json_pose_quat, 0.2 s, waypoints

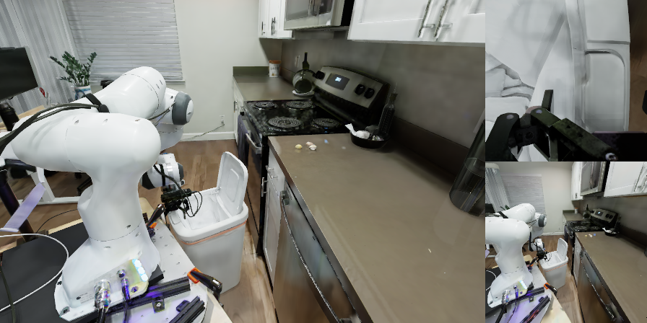R 265 422 -362, -10 -27 -96, -99 15 6, 87. Camera -24 -484 458, 54 69 -47, 79 -62 0
{"arm": {"position": [0.265, 0.422, -0.362], "rotation": [0.128, 0.648, -0.748, 0.069], "gripper": 0.087}}

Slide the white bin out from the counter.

{"arm": {"position": [0.251, 0.427, -0.360], "rotation": [0.129, 0.642, -0.753, 0.063], "gripper": 0.053}}
